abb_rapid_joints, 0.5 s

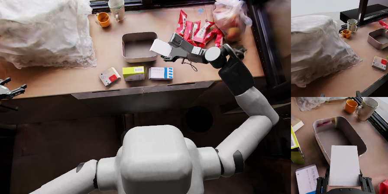R joints 51 56 -40 -109 41 51 34, 504 -112 120, 51 60 -62, 84 -51 20, 59. L joints -72 113 62 -87 -64 31 -67, 365 527 223, 70 -40 -59, -49 -87 1, 70. Camera 75 34 906, 26 -3 -97, -10 -99 0
T_ROB_R: MoveAbsJ [50.5,55.9,-40.1,-108.7,40.8,50.7,34.3], vmax, fine, tool0;
T_ROB_R: g_MoveTo 58.5;
T_ROB_L: MoveAbsJ [-72.0,113.1,61.9,-87.2,-63.7,31.0,-66.6], vmax, fine, tool0;
T_ROB_L: g_MoveTo 70.4;

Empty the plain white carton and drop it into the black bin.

T_ROB_R: MoveAbsJ [81.2,28.0,-65.7,-75.8,19.6,36.8,59.4], vmax, fine, tool0;
T_ROB_R: g_MoveTo 56.1;
